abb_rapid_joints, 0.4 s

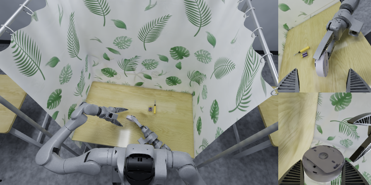R joints -106 -33 -24 -122 -95 4 -16, 372 58 112, 72 70 2, -17 15 97, 99. L joints 104 74 -35 -137 -20 8 -66, 350 130 184, 18 -63 -75, -86 27 -43, 118. Camera -173 9 1381, 53 1 -85, 4 -100 1
T_ROB_R: MoveAbsJ [-105.7,-33.3,-24.2,-122.4,-94.7,3.5,-16.3], vmax, fine, tool0;
T_ROB_R: g_MoveTo 98.5;
T_ROB_L: MoveAbsJ [104.1,74.2,-34.7,-136.7,-20.0,8.3,-66.4], vmax, fine, tool0;
T_ROB_L: g_MoveTo 118.3;

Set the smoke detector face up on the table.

T_ROB_R: MoveAbsJ [-106.7,-31.3,-27.0,-121.7,-119.9,-10.0,-15.2], vmax, fine, tool0;
T_ROB_R: g_MoveTo 68.4;
T_ROB_L: MoveAbsJ [101.1,75.5,-34.1,-138.2,-36.2,31.9,-58.9], vmax, fine, tool0;
T_ROB_L: g_MoveTo 119.7;
